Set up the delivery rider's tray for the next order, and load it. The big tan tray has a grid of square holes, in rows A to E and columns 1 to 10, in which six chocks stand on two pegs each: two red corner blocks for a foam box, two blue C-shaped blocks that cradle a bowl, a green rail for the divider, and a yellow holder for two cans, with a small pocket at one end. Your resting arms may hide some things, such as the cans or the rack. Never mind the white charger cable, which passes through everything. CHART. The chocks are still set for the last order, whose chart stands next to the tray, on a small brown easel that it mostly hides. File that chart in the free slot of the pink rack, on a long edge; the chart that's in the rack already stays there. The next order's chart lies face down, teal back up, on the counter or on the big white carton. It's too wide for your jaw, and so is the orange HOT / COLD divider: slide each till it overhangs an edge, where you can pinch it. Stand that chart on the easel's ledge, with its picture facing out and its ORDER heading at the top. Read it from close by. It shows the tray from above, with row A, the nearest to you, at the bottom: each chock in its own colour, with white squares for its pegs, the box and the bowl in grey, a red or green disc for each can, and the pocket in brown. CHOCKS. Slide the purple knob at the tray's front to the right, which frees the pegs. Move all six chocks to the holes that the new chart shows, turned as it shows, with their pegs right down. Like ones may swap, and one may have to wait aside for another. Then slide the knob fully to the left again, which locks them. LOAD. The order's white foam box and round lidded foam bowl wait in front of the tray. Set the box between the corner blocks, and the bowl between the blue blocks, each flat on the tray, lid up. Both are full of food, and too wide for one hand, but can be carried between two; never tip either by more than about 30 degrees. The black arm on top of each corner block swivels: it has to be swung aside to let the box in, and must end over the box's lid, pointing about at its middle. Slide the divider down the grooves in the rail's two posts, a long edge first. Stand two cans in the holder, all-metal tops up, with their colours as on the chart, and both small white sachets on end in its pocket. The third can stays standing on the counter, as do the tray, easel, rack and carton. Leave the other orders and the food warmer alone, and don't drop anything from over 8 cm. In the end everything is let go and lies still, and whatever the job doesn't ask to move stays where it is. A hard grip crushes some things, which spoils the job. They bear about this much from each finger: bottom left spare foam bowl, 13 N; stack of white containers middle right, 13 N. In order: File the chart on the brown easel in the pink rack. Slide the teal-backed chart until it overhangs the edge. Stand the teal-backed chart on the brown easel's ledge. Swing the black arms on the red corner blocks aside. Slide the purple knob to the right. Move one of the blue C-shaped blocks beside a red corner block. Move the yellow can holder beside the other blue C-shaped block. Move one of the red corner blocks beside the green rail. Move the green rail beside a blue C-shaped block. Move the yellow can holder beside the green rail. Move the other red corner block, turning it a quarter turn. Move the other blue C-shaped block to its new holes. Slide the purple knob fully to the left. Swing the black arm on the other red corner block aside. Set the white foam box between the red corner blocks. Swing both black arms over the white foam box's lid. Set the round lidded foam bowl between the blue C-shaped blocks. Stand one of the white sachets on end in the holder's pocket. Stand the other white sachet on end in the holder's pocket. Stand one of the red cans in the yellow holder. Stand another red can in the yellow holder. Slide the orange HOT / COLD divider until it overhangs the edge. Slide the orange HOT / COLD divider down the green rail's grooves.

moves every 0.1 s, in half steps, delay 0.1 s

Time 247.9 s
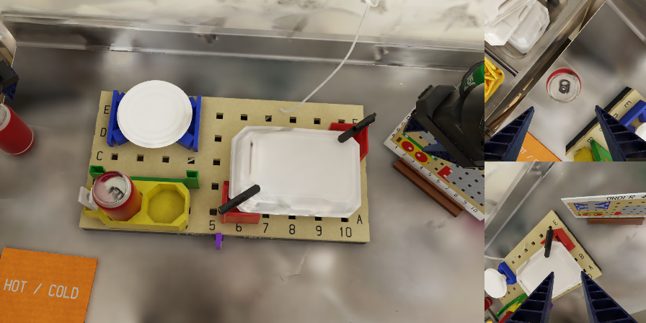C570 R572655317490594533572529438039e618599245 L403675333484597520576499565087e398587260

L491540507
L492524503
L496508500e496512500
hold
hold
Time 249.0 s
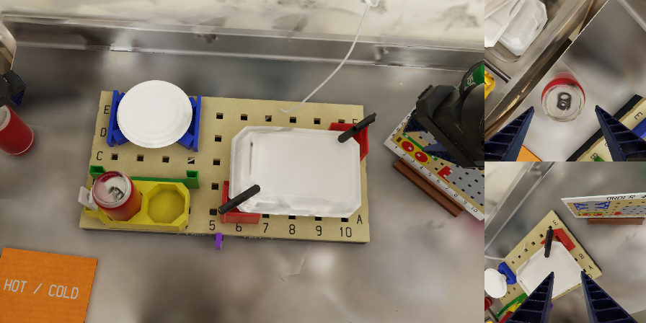C570 R572655317490594533572529438039e618599245 L401685335484597520576499565087e399593263

L492528503
L494520500
L496516502
L498516502
L498518502
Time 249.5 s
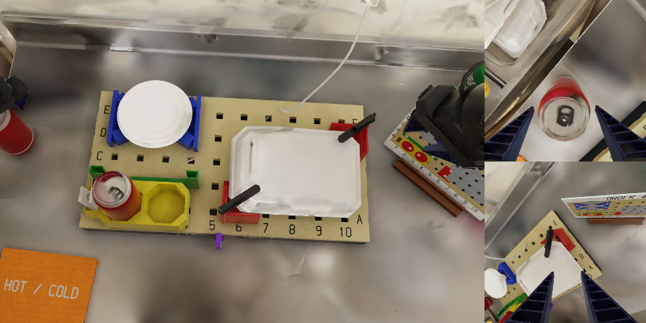C570 R572655317490594533572529438039e618599245 L400690336483597520576500565087e400596265

L498518500
L498516500
L498514500
L500508500500500500460
L500504498500500500460
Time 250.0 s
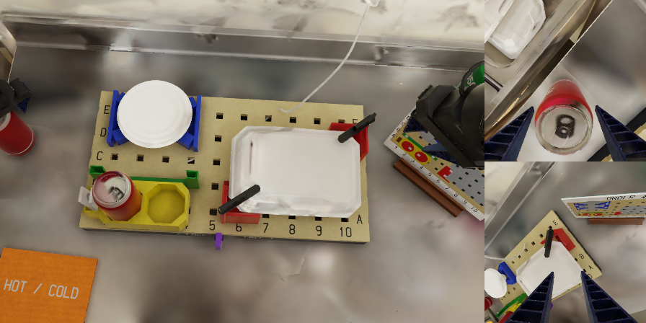C570 R572655317490594533572529438039e618599245 L399693337483597520576500565074e401598266

L502502498500500500460
L502502498498500500460
L502502500498500500460
L502502498500500500460
L502502498
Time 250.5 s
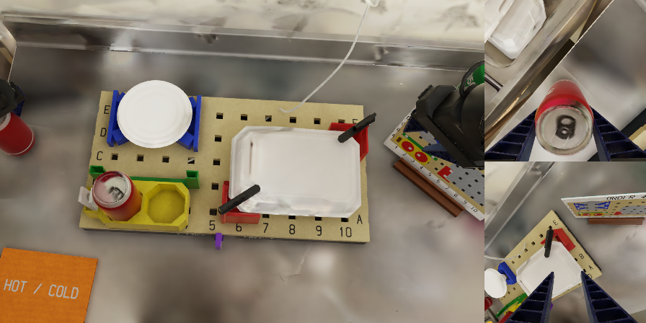C570 R572655317490594533572529438039e618599245 L400693337483597520576500565065e401598266

hold
hold
hold
L502476500
L502450500
L516416501
